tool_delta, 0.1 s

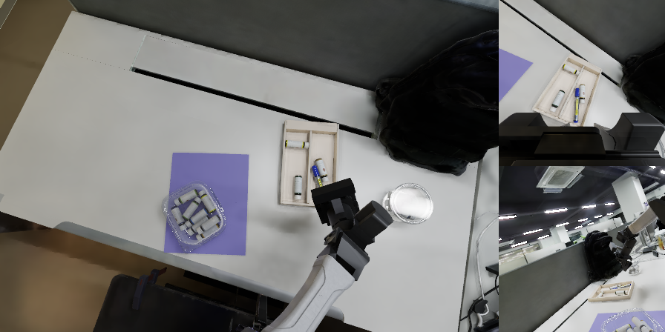R 234 766 69, 0 70 71, 92 -28 27, 49. Camera 905, 0 98 21, 100 0 0

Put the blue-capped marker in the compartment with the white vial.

R500501501500500500501
